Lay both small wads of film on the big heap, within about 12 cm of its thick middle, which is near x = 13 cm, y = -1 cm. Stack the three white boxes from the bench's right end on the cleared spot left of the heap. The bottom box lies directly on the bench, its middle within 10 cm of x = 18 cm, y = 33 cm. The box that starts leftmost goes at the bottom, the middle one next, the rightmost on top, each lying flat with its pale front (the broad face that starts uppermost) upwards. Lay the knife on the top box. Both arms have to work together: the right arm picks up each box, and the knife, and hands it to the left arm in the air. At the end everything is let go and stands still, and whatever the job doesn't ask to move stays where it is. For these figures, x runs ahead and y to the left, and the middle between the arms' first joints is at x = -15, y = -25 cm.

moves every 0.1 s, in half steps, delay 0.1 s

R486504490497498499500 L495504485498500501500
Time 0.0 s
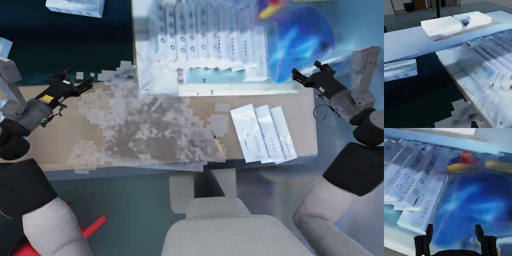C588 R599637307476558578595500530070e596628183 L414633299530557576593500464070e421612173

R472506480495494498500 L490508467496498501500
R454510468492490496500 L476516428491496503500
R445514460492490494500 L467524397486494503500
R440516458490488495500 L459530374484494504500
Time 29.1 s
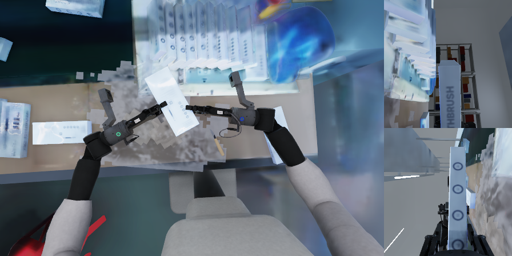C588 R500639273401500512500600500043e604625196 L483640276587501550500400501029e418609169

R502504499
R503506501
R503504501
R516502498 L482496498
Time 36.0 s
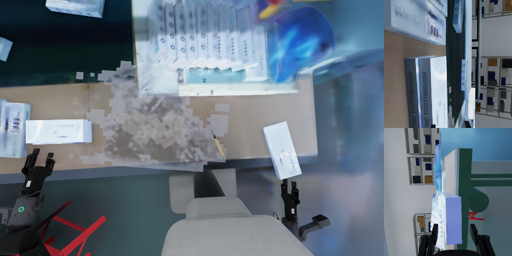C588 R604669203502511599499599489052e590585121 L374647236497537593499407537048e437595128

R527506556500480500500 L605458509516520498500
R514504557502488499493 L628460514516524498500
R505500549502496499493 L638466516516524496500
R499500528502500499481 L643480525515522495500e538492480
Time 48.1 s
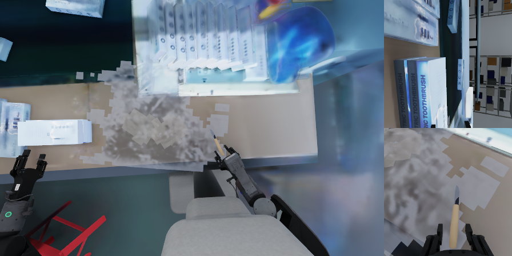C588 R533669235464572560586500551037e607600136 L372640235498538593499407538048e437596128

R501510502
R501508504
R501508502
R499510503
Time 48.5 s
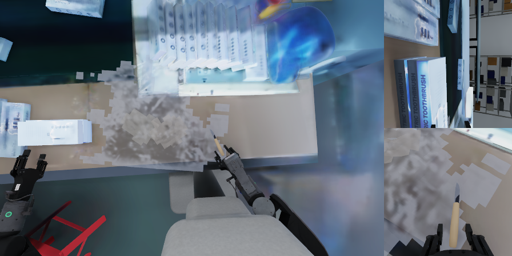C588 R534671235465572560586500551037e607600136 L372640235498538593499407538048e437596128

R499510503
R499510503
R499510503
R500514500
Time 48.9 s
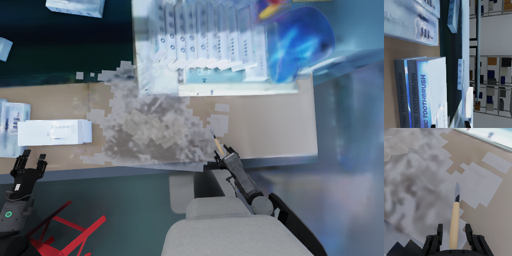C588 R533672235464571560586500551037e607601136 L372640235498538593499407538048e437596128

R500500500
R500500500500500500500
hold
hold
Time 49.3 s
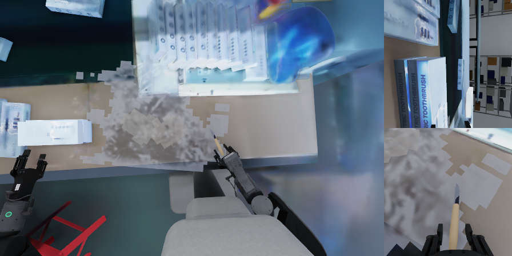C588 R533672236464571561586500551037e607601137 L372640235498538593499407538048e437596128

R499502498500500500464
R499502498500500500464
R500500500500500500476
R501498502500500500488
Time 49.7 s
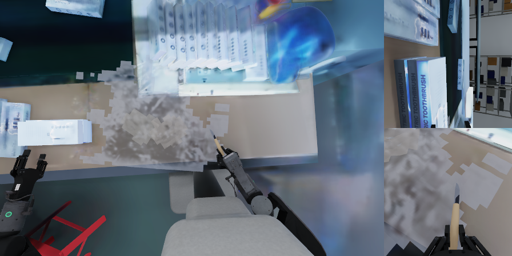C588 R533673236464571561586500551014e607601136 L372640235498538593499407538048e438596128

R501498502500500500488
R500498500500500500488
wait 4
R497484503505500502490 L518498502504502499500
R496468506508500506490 L537494504506506500500
R483446517507502519490 L582486509513514500500
R469432526503504531490 L615480514519520500500
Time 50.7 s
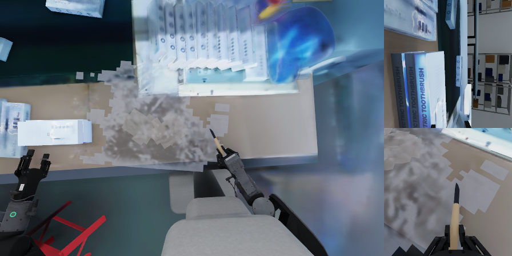C588 R532668237462568563586502550013e607601136 L378639236501535594500406535048e441597127

R461440539493506541490 L637484521518524498500e547494477
R459458545483506548490 L642484530518524496500e537488478
R462464554482508549490 L645496537513524495500
R464468553481508547490 L641502545511522494500
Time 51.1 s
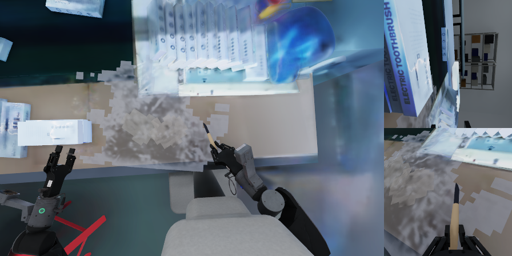C588 R523658243444558559583533546013e603604137 L405636241516524596504403523048e449597124

R463468551481508547490 L640498552511522494500e513508502
R465470551480508550490 L639496554513524495500e504508505
R463470550480508550490 L643500551511524494494
R465472551479508548490 L640500554511524494494
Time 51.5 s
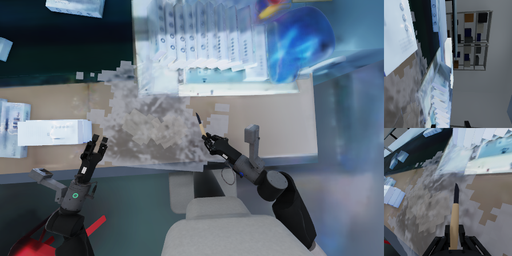C588 R515652251428544553566567534013e593612141 L432637250532517593504401516047e453600125

R463470550480506550490 L640498554513524493494
R463470550480508550490 L639496554513524493500
R461470550478508550490 L640496554513522493500
R458468549478508550490e470530547 L641494556513522495500
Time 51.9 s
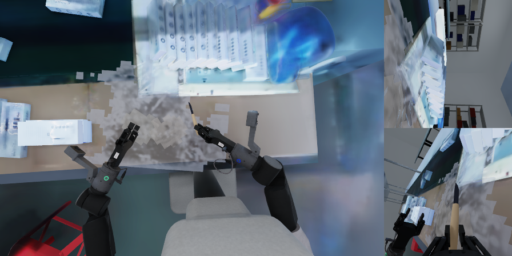C588 R506645260417522551535592516013e581620149 L463639261549509587503400508040e455608131

R461470550479506548490e483528548 L636494553513522493500
R458476543480504545490 L628496550511522494500
R466480536486504533490 L594498536507516495495
R477484525491504522490e499512528 L560496525505510496495
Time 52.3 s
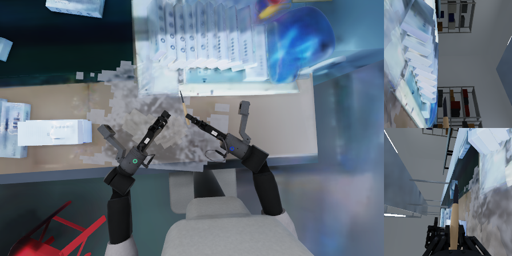C588 R498639268415503553505600502013e576624156 L488638270561501579500400501039e457615139

R490490514496502512490e518508519 L526500514e491508516
R494502500 L508500506e489502506
hold
hold
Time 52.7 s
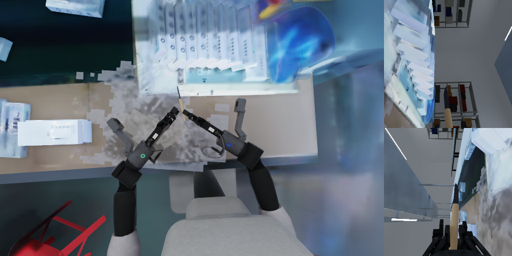C588 R497638270416500554500600500013e575625158 L491638272562500578499400501036e457617142

hold
L512500515
L523500530
L531498538501500502494
L530498536503500501494
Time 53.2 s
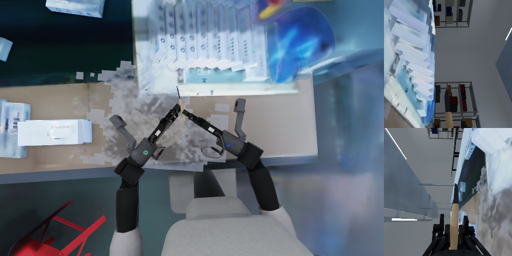C588 R497638270416500554500600500013e575625158 L494638275562501578500400501035e458619144

L519498523502500499466e497510520
L507498508500500500469e490504508
L500502500498502501482
L500500500500502500489
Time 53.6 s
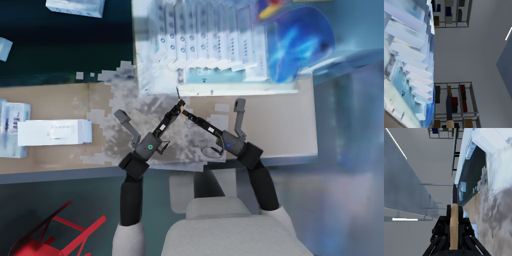C588 R497638270415499553499600500013e576625158 L497638279562500578500400500012e458621147

L500500500500500500489
L500500500500500500489
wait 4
R501500502499500498515
R501500502500500500515
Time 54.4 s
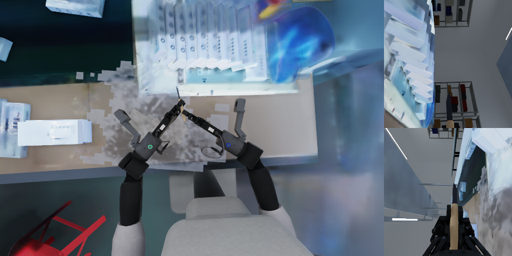C588 R497638270415500553500600500013e576625158 L497638279562500578500400500012e458621148

R501500502500500500512
hold
hold
hold
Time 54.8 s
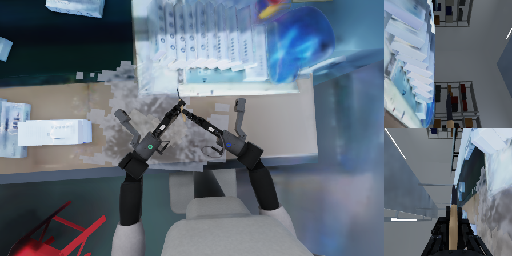C588 R497639270416500554500600500026e576625158 L497638279562500578500400501012e457621147

hold
R517498488500500500507 L482498498
R532498478500500500507 L466498493
R571504468500500500521e575482473 L424502485498498505490
R602504464500500500517e595474468 L394506476495496510490
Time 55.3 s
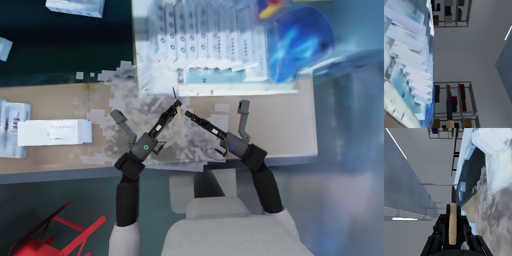C588 R501637268416499554499600501035e579624156 L492637278562500578500400500012e455620146

R620508478501500496526 L369506473486490526490
R622504497499500496518 L362504471477484538490
R596500506499500496518 L360498470472480546490
R568502505499500496509 L361498469471480549490
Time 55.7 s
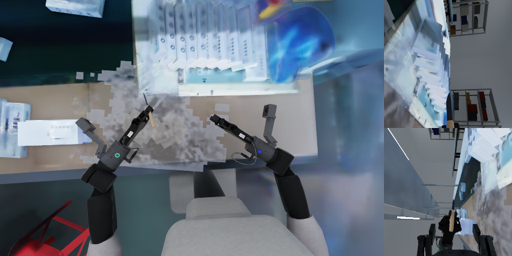C588 R523637265416499554499600500063e594620153 L467639273554521582518402513012e447613141

R532502499500500500505 L361494469470480551490
R513504500 L361496469468480552490
R501506497 L361494469468480552490
R499504498 L360494470468478554490
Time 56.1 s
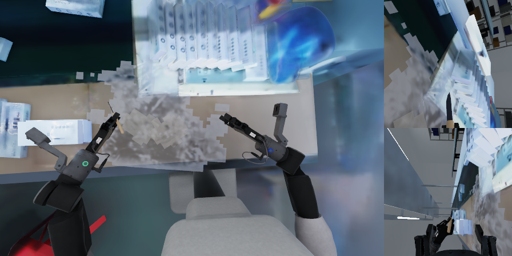C588 R529636266416499554499600501070e597619153 L438639266528555579546420539012e438606137

R499504498 L360492472468478554490
R499504498e513496502 L364492470470480551490
Re513496502 L365492472470480551490
L362494471467480550490
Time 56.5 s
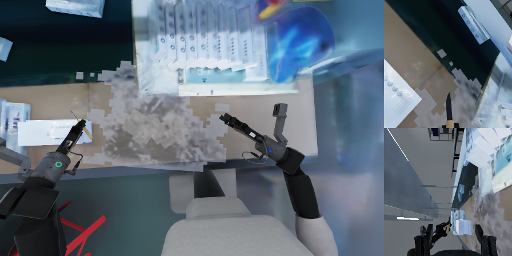C588 R530637266416499554500600501070e598619153 L410638260492576565562453563012e427600139

L361492473469480549490
L359492474473480548490
L382516479477484536490
L399536485480488528490e463472528
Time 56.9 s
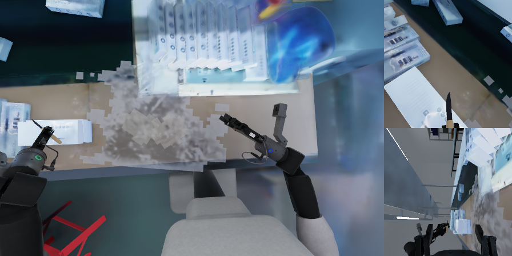C588 R529637265416500554500600500070e599619153 L382637254457578545562489578012e417594146

L436556493488494515490e475480520
L466568500495498504490
L486558497
L492536496
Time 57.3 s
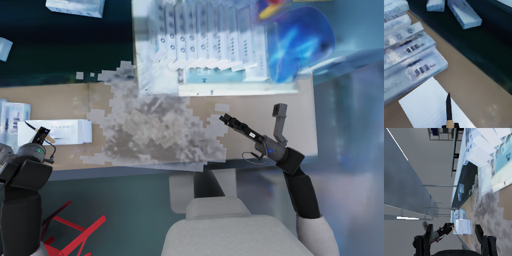C588 R529637265416500554500600500070e599619153 L371648253448577538559500581012e413592149

L497514499500500500515
L499504498500500500515
L497500499500500500512
hold
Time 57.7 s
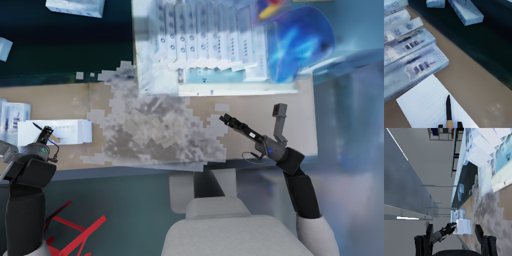C588 R529637265416500554500600500070e599619153 L370650253449577538559500581024e413592150

hold
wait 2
L506490494498500501510
L511476490498500501510
L528446484500500500521
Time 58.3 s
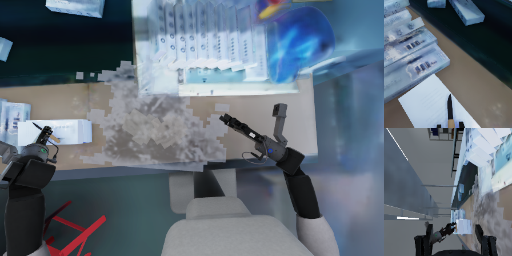C588 R529637265416500554500600500070e599619153 L371649252448577537559500581031e413592149

L539424473502500499516
L535432479503500501516
L524450485501500502508
L513476493500500500505
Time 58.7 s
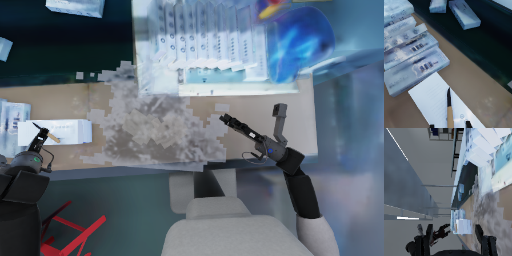C588 R529637265416500554500600500070e599619153 L377637248448577537559500581053e416591145

L504490499
hold
hold
hold
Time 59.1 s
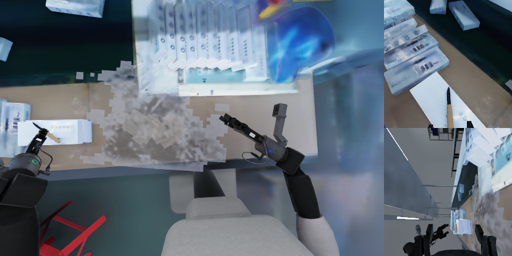C588 R529637265416500554500600500070e599619153 L378635248448577537559500581056e416591144

hold
hold
hold
hold
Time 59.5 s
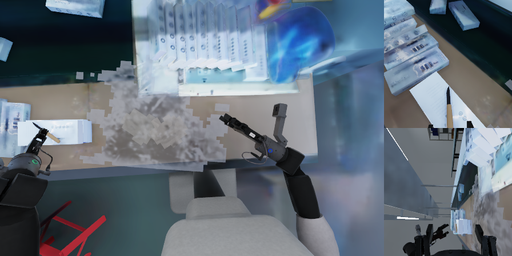C588 R529637265416500554500600500070e599619153 L378635248448577537559500581056e416591144

hold
hold
hold
hold
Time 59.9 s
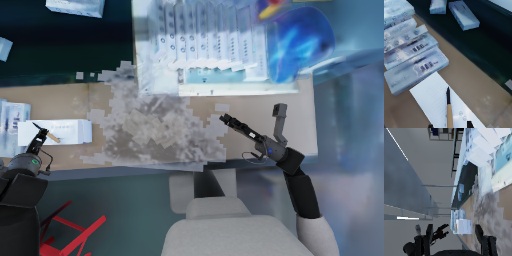C588 R529637265416500554500600500070e599619153 L378635248448577537559500581056e416591144

hold
hold
hold
hold
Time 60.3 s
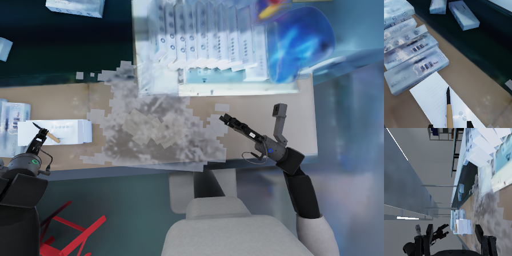C588 R529637265416500554500600500070e599619153 L378635248448577537559500581056e416591144

done
